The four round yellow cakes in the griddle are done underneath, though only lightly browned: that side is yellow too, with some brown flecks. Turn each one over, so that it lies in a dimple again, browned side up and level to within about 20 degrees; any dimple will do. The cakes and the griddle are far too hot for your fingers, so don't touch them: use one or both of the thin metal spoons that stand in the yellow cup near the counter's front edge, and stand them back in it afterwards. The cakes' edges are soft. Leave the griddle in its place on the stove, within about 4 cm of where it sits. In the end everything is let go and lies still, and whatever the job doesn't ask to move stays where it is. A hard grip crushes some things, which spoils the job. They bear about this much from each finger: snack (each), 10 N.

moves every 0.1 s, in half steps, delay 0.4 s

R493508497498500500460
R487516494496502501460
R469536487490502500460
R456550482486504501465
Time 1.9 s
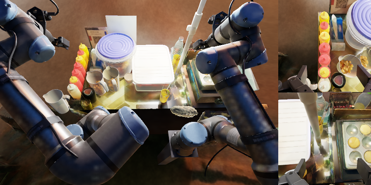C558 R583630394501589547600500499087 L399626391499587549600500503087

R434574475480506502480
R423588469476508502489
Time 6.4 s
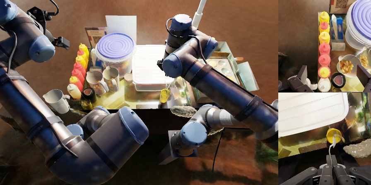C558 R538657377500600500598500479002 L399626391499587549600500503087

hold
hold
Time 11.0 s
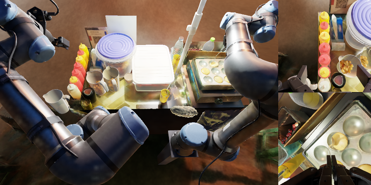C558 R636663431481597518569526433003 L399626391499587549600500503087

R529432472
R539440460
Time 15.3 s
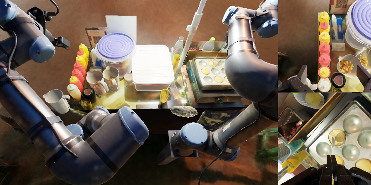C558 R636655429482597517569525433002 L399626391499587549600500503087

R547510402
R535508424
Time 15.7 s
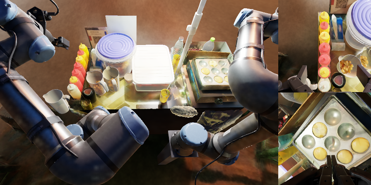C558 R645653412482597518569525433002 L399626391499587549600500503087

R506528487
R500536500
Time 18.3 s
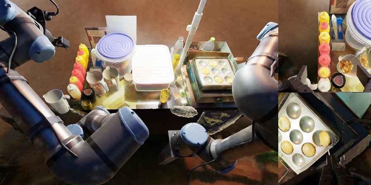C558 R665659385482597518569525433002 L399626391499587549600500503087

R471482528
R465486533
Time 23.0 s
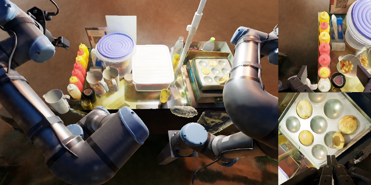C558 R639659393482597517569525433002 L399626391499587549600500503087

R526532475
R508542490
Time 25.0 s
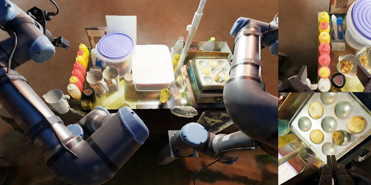C558 R633652399482597518569526433002 L399626391499587549600500503087

hold
hold
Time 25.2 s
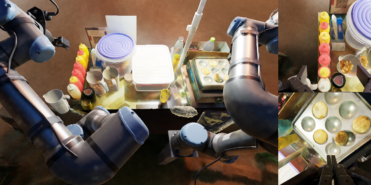C558 R631652401482597518569526433002 L399626391499587549600500503087

R500516500
R502530498500502502498
R507538493
R514534487
R517526483
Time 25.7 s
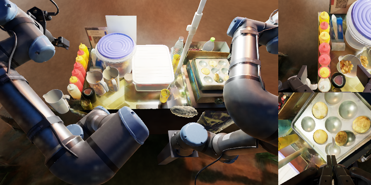C558 R631652401482597518569526433002 L399626391499587549600500503087

R517520483
R512512488
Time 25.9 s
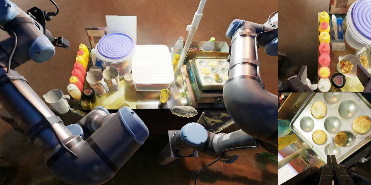C558 R631655401481597518569526432002 L399626391499587549600500503087

R510508490
R507508493
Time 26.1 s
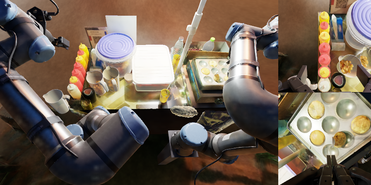C558 R632658400481597518569526432002 L399626391499587549600500503087

R505508495
R502488500
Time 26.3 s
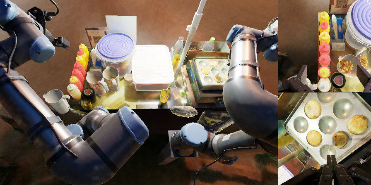C558 R633660398481597518569526432002 L399626391499587549600500503087

R500468500
R488458512
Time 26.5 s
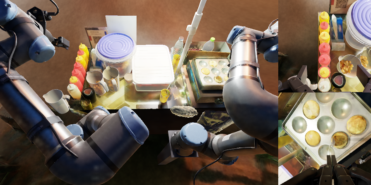C558 R634661397481597518569526432002 L399626391499587549600500503087

R478462522
R454470547
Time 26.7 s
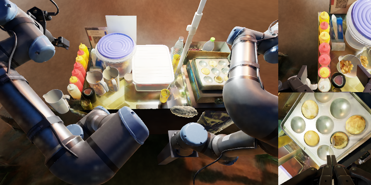C558 R635661397481597518569526432002 L399626391499587549600500503087

R438474560
R428490570
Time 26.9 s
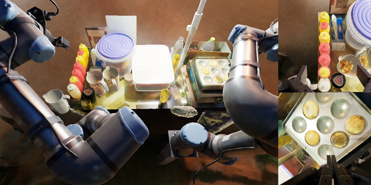C558 R635658397481597518569526432002 L399626391499587549600500503087

R430502570
R445510557
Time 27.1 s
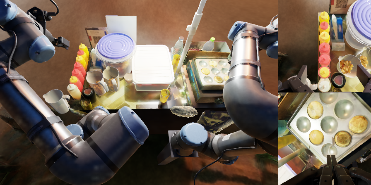C558 R632655400481596518568526432002 L399626391499587549600500503087

R457508542
R479518520
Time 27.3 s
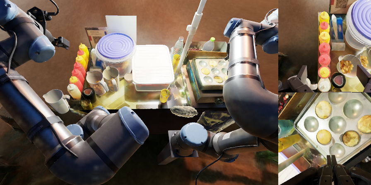C558 R626653405481597518568526432002 L399626391499587549600500503087

R492526510
R502536500
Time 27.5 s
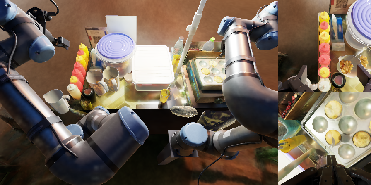C558 R620654411481596518569526432002 L399626391499587549600500503087

R502536500
R507528493
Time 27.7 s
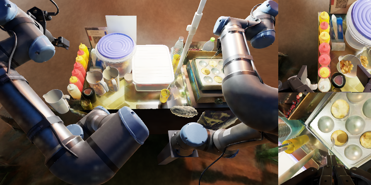C558 R617655415481596518569526432002 L399626391499587549600500503087

R510520490
R514512485
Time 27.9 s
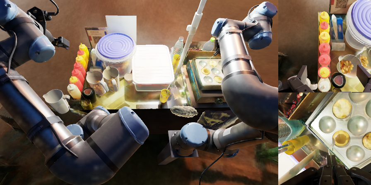C558 R616657415481596518569526432002 L399626391499587549600500503087

R514510485
R516506485
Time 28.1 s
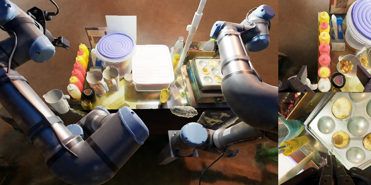C558 R616661415481596518569526432002 L399626391499587549600500503087

R516502485
R512492488
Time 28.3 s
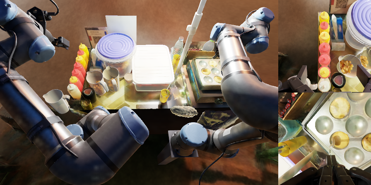C558 R617662414481597518569526432002 L399626391499587549600500503087

R508486490
R510462490
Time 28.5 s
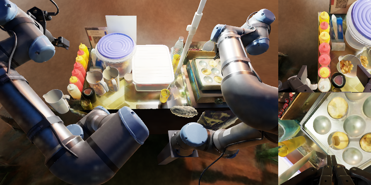C558 R618663413481596518569526432002 L399626391499587549600500503087

R516440487
R531432472
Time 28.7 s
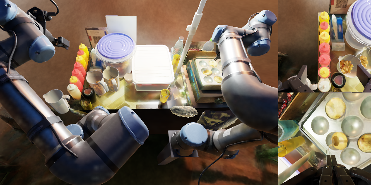C558 R620663412481596518569526432003 L399626391499587549600500503087

R541440460
R546474453
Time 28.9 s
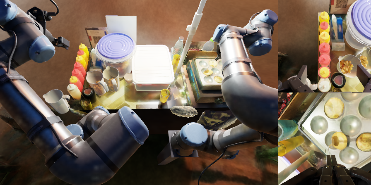C558 R620662411481597518569526432003 L399626391499587549600500503087

R543500458
R526530473
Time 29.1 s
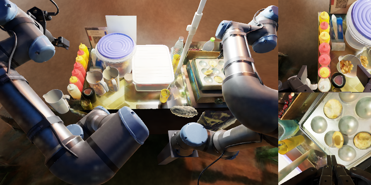C558 R622656410481597518569526432002 L399626391499587549600500503087

R510538490
R494540503
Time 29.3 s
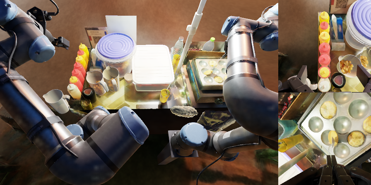C558 R626652406481597518569526432002 L399626391499587549600500503087

R491536508
R483520515
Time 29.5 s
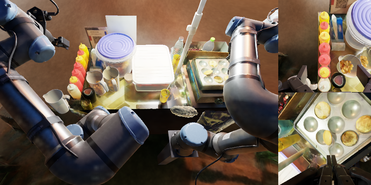C558 R630653402481597518569526432002 L399626391499587549600500503087

R479508520
R476492525
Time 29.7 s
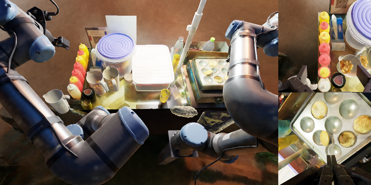C558 R630656402481597518569526432002 L399626391499587549600500503087

R476482525
R474478527
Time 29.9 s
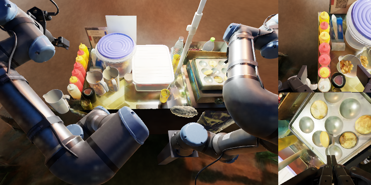C558 R630659402481597518569526432002 L399626391499587549600500503087

R471482528
R468486534
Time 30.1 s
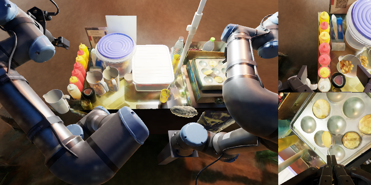C558 R627660404481597518568526432002 L399626391499587549600500503087

R462488537
R464476535
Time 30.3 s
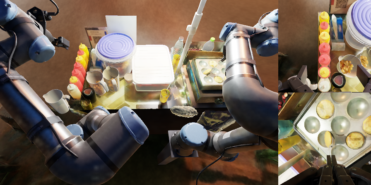C558 R625658406481596518569526432002 L399626391499587549600500503087

R467466532
R469474532
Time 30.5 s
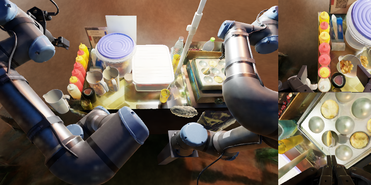C558 R622657409481596518569526432002 L399626391499587549600500503087

R468492534
R478502522
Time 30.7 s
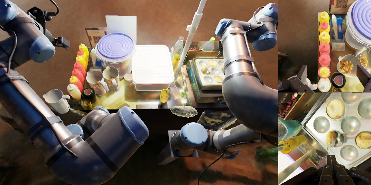C558 R619656412481596518569526432002 L399626391499587549600500503087

R490498510
hold
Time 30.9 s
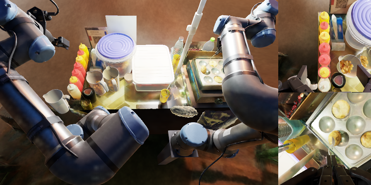C558 R616653415481596518569526432002 L399626391499587549600500503087

hold
R500512500
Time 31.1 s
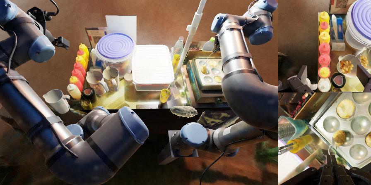C558 R613652418481597518569526432002 L399626391499587549600500503087

R502528500502498498498
R507536493
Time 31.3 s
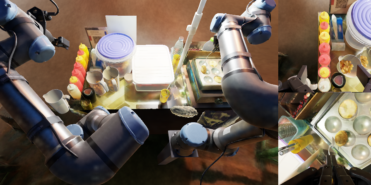C558 R613653419481597518569526432002 L399626391499587549600500503087

R514534485
R517524483
R517520483
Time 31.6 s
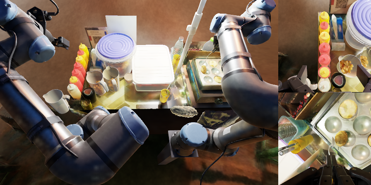C558 R613654419481597518569526432002 L399626391499587549600500503087

R512512488
R510510490
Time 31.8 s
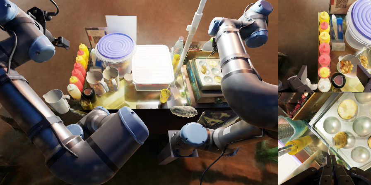C558 R613657418482597518569526433002 L399626391499587549600500503087

R507506493
R507506493
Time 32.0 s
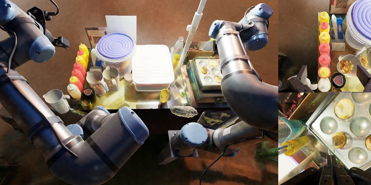C558 R615659417482597518569526433002 L399626391499587549600500503087

R502486498
R500468500
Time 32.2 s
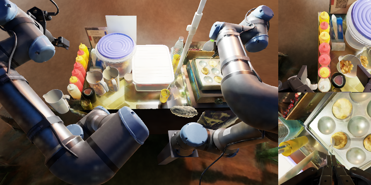C558 R616660416482597518569526433002 L399626391499587549600500503087

R496454503
R494454503
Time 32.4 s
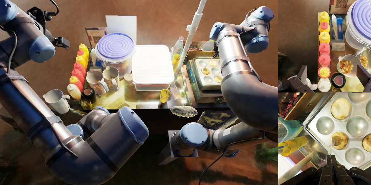C558 R617661415482597518569526433002 L399626391499587549600500503087

R497470505
R498486502
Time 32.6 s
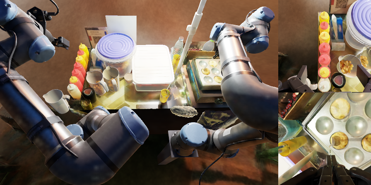C558 R617660415482597518569526433002 L399626391499587549600500503087

hold
hold
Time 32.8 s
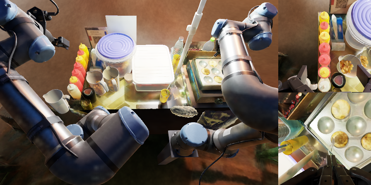C558 R617656415482597518569526433002 L399626391499587549600500503087

R491496496
R480492491500496498498
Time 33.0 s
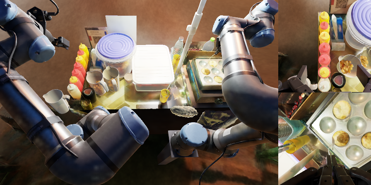C558 R616654415482597518569526433002 L399626391499587549600500503087

R453480478497490496498
R433474468495484493498
R405470450494480491498
R389474441494476489498
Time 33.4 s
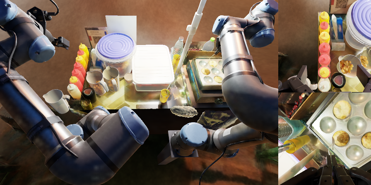C558 R616653415482597518570526433002 L399626391499587549600500503087

R377484431492472487498
R375492429492472487498
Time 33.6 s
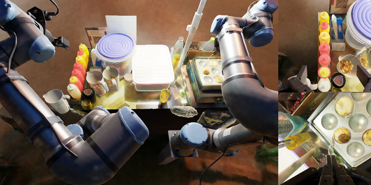C558 R611651413483597517572524435002 L399626391499587549600500503087

R374500426492472487498
R376500425492472487498
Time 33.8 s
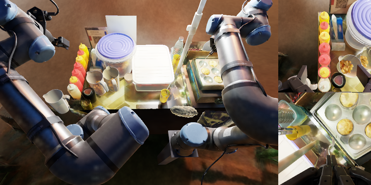C558 R603649409485598514577521440002 L399626391499587549600500503087

R375500429492472487498
R374500434492472487498
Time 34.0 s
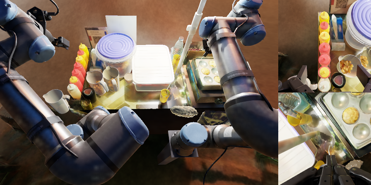C558 R591647402487599510583516446002 L399626391499587549600500503087

R371500440494474489498
R372502444494476489498
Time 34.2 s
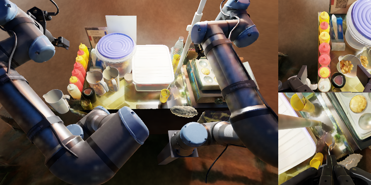C558 R580647396491599507588512453002 L399626391499587549600500503087

R386502454494480491498
R403502461495482493498
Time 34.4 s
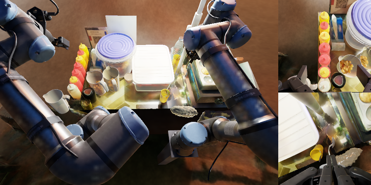C558 R569647390494600503592507461002 L399626391499587549600500503087

R434500474497488494498
R456500482497492496498
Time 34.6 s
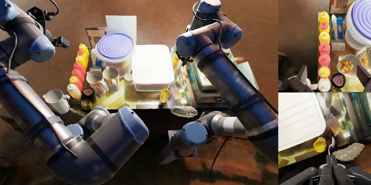C558 R557647384497600501595503469002 L399626391499587549600500503087

R482500493
R493498497
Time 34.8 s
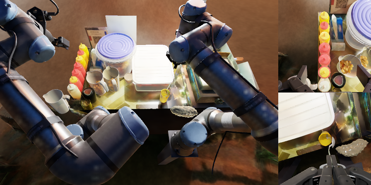C558 R546647380500600499597499475002 L399626391499587549600500503087

hold
hold
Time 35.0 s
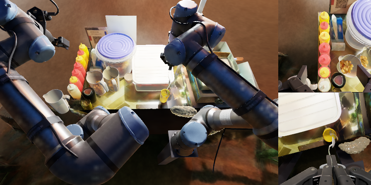C558 R541647378502600498598498479002 L399626391499587549600500503087

hold
hold
